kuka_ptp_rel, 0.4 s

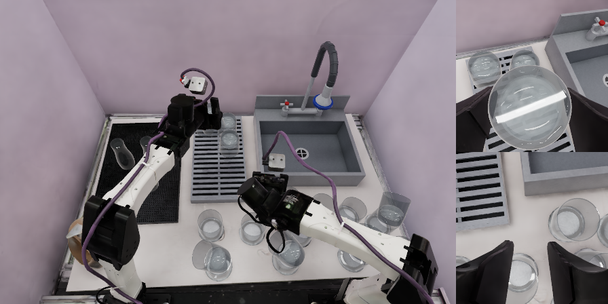R joints 54 87 73 -43 47 47, 289 -79 191, 81 -11 -58, -12 -99 2, 37. L joints -21 105 92 -2 1 -11, 528 96 280, 90 -36 -26, -32 -93 18, 70. Camera -85 46 934, 57 -1 -82, 0 -100 1

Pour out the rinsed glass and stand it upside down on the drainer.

R: PTP_REL {A1 1.96, A2 1.12, A3 2.76, A4 -7.59, A5 -1.65, A6 -0.14}
R: GRIP(36.4)
L: PTP_REL {A1 0.35, A2 2.64, A3 -0.56, A4 -1.41, A5 -1.22, A6 3.90}
L: GRIP(28.8)
